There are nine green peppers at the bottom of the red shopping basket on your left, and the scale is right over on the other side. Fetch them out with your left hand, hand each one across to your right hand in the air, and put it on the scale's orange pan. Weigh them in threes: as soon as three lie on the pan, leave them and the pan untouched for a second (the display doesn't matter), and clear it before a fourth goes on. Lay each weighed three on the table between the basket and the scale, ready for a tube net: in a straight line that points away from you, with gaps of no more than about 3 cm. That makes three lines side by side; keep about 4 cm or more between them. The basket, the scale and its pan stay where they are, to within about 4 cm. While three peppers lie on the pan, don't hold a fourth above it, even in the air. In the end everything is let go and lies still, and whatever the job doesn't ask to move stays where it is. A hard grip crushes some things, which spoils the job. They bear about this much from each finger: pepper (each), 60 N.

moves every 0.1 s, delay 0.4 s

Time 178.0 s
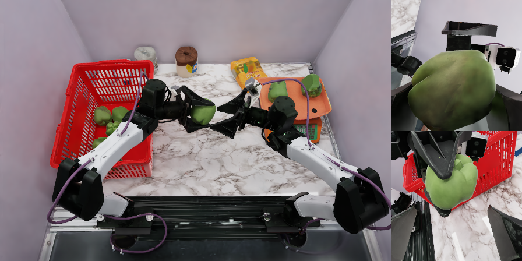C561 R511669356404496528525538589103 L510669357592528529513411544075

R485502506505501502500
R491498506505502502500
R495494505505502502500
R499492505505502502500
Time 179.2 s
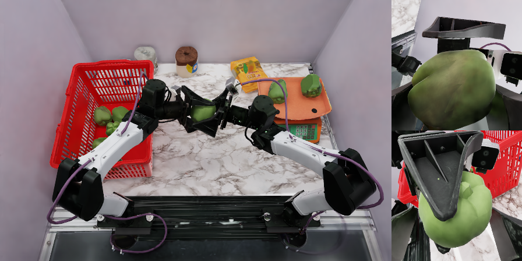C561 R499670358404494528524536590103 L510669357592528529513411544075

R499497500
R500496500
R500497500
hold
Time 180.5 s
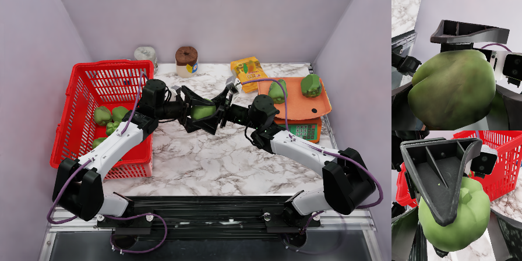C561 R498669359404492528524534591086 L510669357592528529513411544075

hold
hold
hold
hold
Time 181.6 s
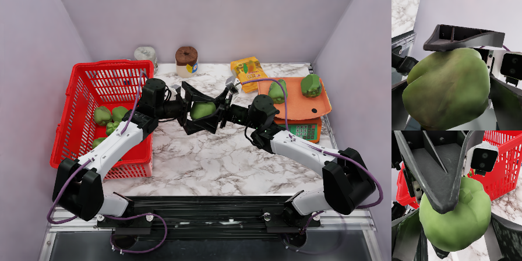C561 R498669359404493528524534591080 L510667357592527529513411543099

L491508492498503503500
L483510486497505505500
R508500499500499500490 L467504480503509509500
R515503497 L452495476510513513500
R534509500499501497490 L451473482525520517500
R550515503498505495490 L458456486537528519500
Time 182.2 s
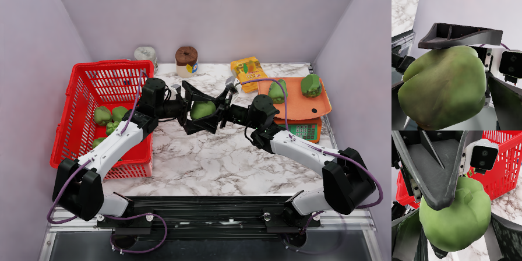C561 R498670359404493528524534591080 L510668356592527527514411543100

R568518509496511492490 L469456495542532521500
R576521513495516490490 L473472501540532523500
R579523516494519487490 L458498507532523527500
R579527518493521486490 L441512509528514528500
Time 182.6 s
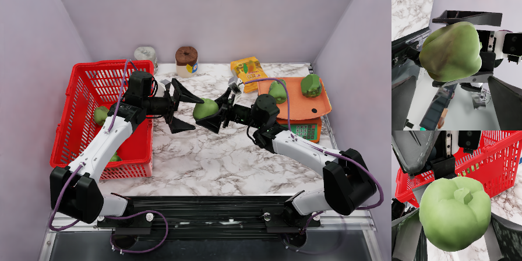C561 R503671360405494529526535590080 L498662355591534524527408529100

R577529520493522485490 L423528507520502529500
R576529520493522486490 L416535507515495530500
R576527521494521486490 L415543506508489529500
R577521523496521487490 L415545505505486529500
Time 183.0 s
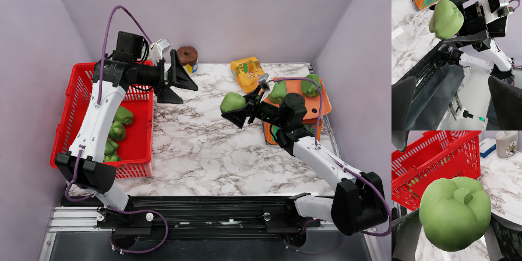C561 R527671368413500549546532583080 L491646361588543519546414477100

R578514525499521487490 L415548502503483528500
R578510527500522486490 L415548500502482528500
R580514529500523486490 L416548501502482529500
R581517530499525486490 L416548505503482530500
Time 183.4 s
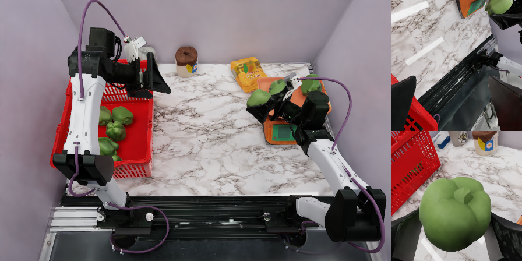C561 R553678376429513569570529566080 L467654367574559534568433469100

R580521530500526487490 L419553507502481532500
R578524530501527487490 L420556507501480533500
R562531527503522489490 L429561507499481534500
R548536525505517491490 L435563507498482534500
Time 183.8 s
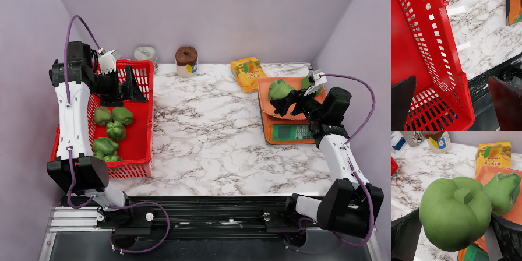C561 R578680385451520585587519546080 L443668368550574546586451485100

R527539516504509494490 L449568505495485531500
R513543507502504497490 L459570504494488527500
R505535500 L475560501493493519500
R502526499502501498490 L485552498493495511500
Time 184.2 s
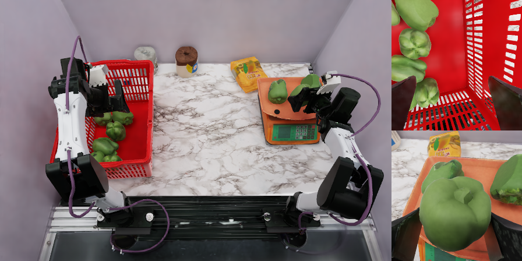C561 R599691394475527593597511523080 L423687369520585549597476502100

R502518498502500498490 L489534498494496507500
R501515497501500499490 L492519496496497504500
R502513496 L494509496498498504500
R500513494 L495506495498498503500
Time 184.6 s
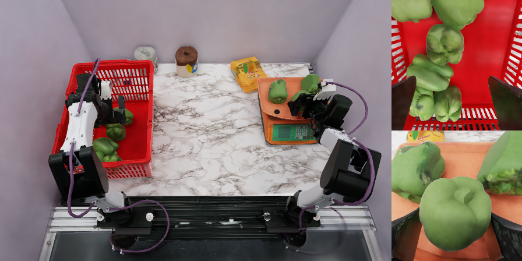C561 R603705397480529594598510518080 L415708369498590543599497511100

R499513494 L496507493497498503500
R499514493 L497507491496498502500
R499514493 L498507492496498502500
R499514493497500500490 L499505494497499501500
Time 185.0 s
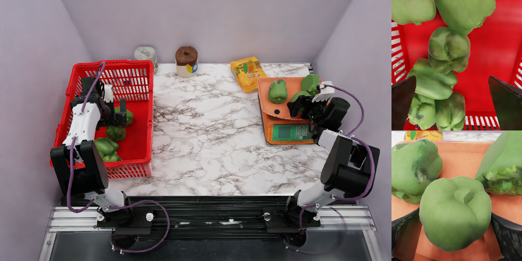C561 R603706398481526595598508518080 L413713370495591542599500512100

R499513493497500500490 L500503495
R499513494496500501490 L500502497
R499513494495500501490 L500501497
R499513494495500502490 L501501498
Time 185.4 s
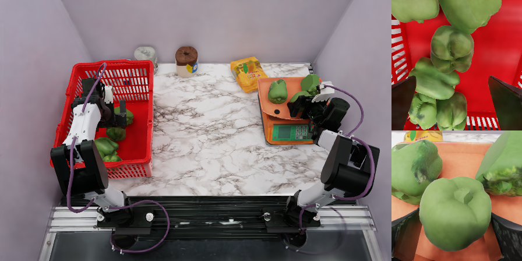C561 R603706398481525595598508518080 L412714369492591541599502513100

R499513494495500502490 L501501498
R499512495495500502490
R499512495495500502490
R499512495495500502490
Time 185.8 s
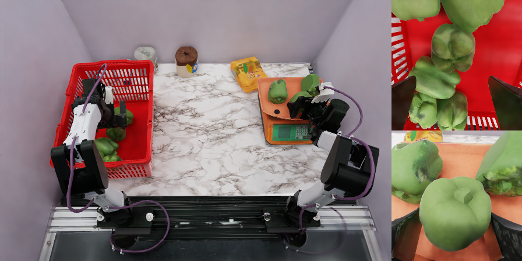C561 R603706398481524595598506518080 L412714369492591540599503513100

R499511495495501502490
R499511496495501502490
R499509496496501501490
R499509496496500501514
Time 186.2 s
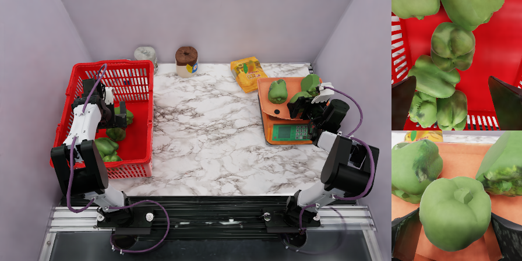C561 R603706397481524595598506519080 L412714368492592539599503513100

R498509496496500501512
R498509497496500501511
R500502500
R501501501499502502500
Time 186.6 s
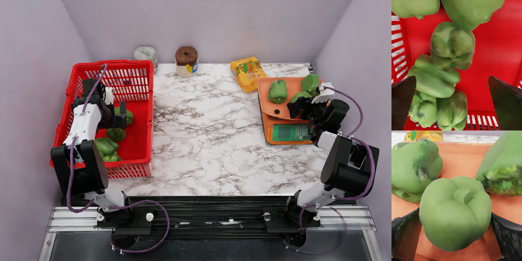C561 R603706397480524595598506519080 L412714368492592539599503513100

R501501501499502502500
R501501501499502502511
R501501501499502502511
R501501501499502503508
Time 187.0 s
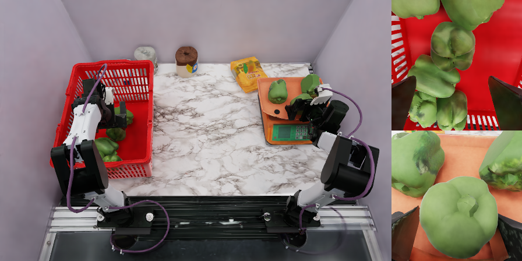C561 R603708396479527594598506520090 L412714368492592539599503513100

R502501501499503503500
R502501501499503503500
R502501501499503503500
R501500494496502504500
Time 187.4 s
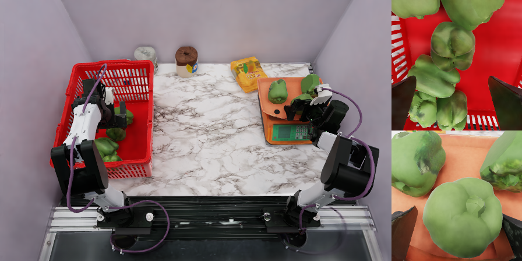C561 R603708396478527594598505521099 L412714368492592539599503513100

R500499487494501505500
R501488473491501506500
R503480460489501507500
R505471450482505508500
R506465448476507508500
R504463467466507503500
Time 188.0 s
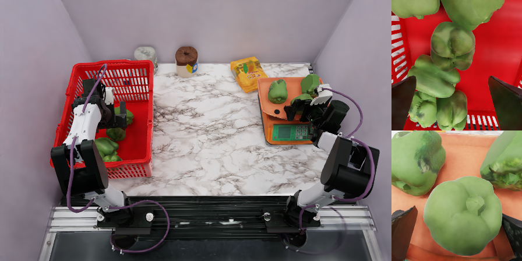C561 R603708395479528594598506521099 L412714368492592539599503513100

R505463485460506498500
R503463514470500492500
R498468532482495490500
R497478525494494491500
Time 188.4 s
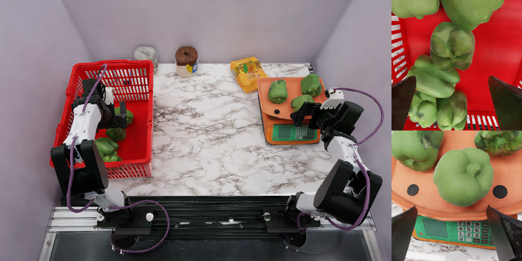C561 R606703380482546587598518510099 L412714368492592539599503513100

R500477518503495492500
R502473513509497493500
R503467517513497493500
R503465521515496493500
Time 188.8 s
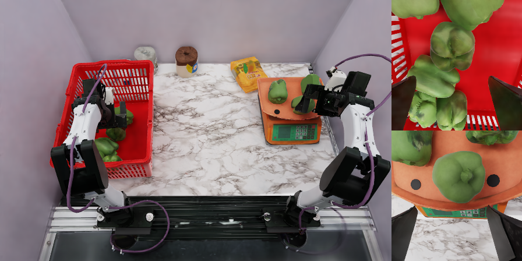C561 R607696383485574566598519501099 L412715368492592539599503513100

R503464524516496494500
R503465523516496494500
R502471520514497495500
R501479515511498497500
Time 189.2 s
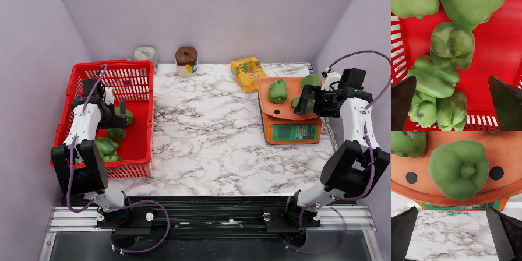C561 R606699381485580559598518500099 L412715368492592539599503513100

R500487511507498498500
R500494507504499500500
R500499504
R499502501
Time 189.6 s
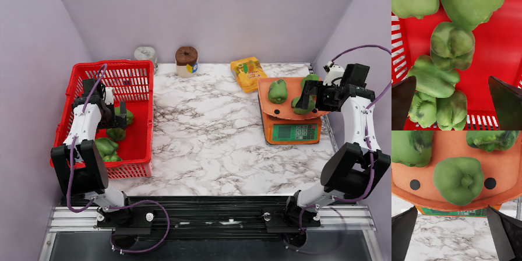C561 R607692385487575565599513504099 L412715368492592539599503513100

R499503500
R500503499
R500504499
R500504499
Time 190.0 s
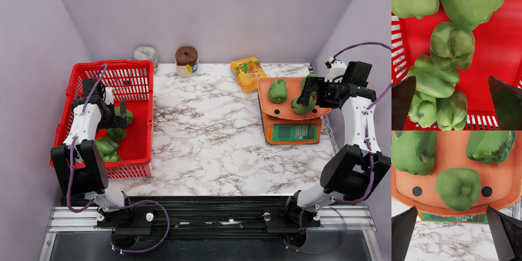C561 R607689387488571569599512506099 L412715368492592539599503513100

R500504499
R500503499
R500504499
R500503499
R500503499
R500503499
R500503499
R500503499
R500502499
R500501499
R500501498
hold
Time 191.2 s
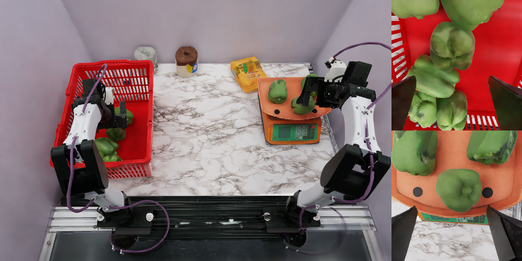C561 R607690387487571569599512506099 L412715368492592539599503513100

hold
hold
hold
hold
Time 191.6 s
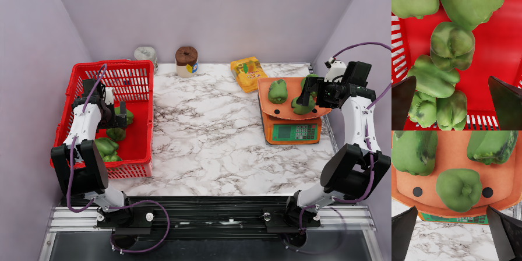C561 R607690387487571569599512506099 L412715368492592539599503513100

hold
hold
hold
hold
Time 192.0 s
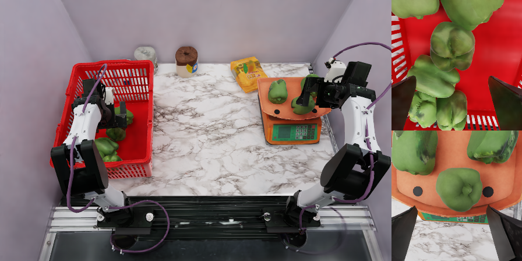C561 R607690387487572568599512506099 L412715368492592539599503513100

R504505507507493501500
R507510514514486503500
R506526520514487503500
R505538524511491502500
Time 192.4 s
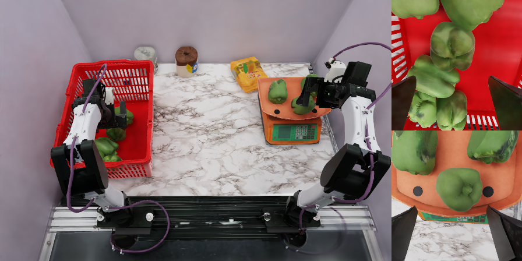C561 R607690387487572568599513506099 L412715368492592539599503513100

R497540525507493500500
R493536522505495499500
R492524519505496498500
R492518516505497498500
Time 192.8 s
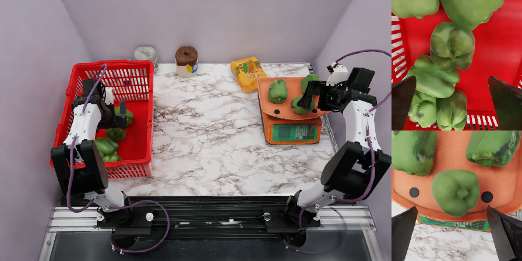C561 R609695388480567572598516512099 L412715368492592539599503513100

R494514513503498499500
R495514509
R497511506
R497509503
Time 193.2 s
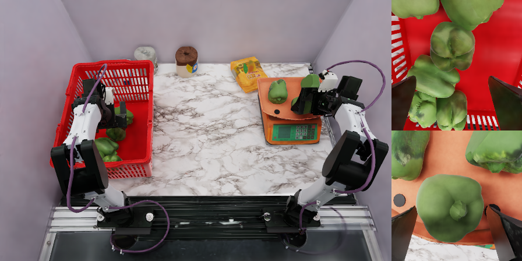C561 R607707392477566571597518515099 L412715368492592539599503513100

R497508502
R497508501
R497509501
R497509501
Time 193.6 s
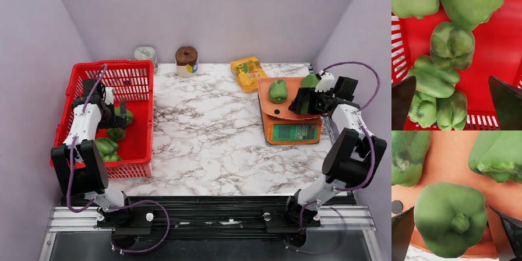C561 R607709395476565573597517517099 L412715368492592539599503513100

R498508500
R498508499
R499508497
R499508496497500501500
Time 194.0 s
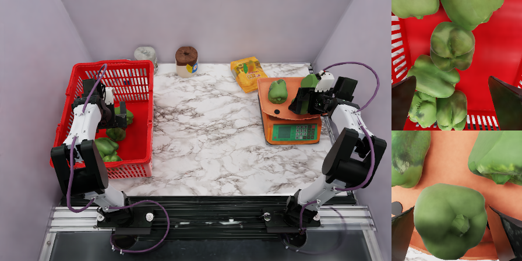C561 R607709395477564573597516517099 L412715368492592539599503513100

R499508496497500501500
R499508496496500501500
R499507496497500501460
R499507496497500501460
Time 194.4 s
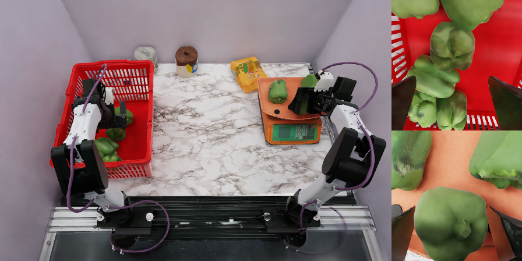C561 R606709396476563574597515518099 L412715368492592539599503513100

R499507495497500501460
R500506495497500500460
R500506495497500500460
R500506495497500500460
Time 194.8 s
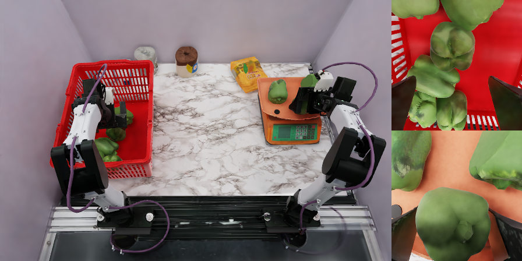C561 R606709396476563574597516518086 L412715368492592539599503513100

R500506495497500500490
R500506495497500500490
R498500491495500501490
R497494487492500502490
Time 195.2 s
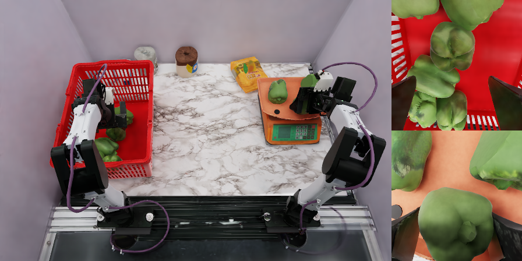C561 R606709396476563574597516518082 L412715368492592539599503513100

R498476487492501502490
R500458488492503502490
R487444491495506499490
R474434495498509495490
R450434501504510493490
R433431506510511491490
R424440511514511493490
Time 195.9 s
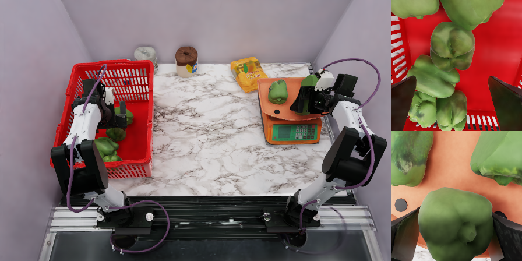C561 R606708393476570568597520515082 L412715368492592539599503513100

R422451516516511496490
R424467520517512500490
R425477524518512503490
R424486527519512505490
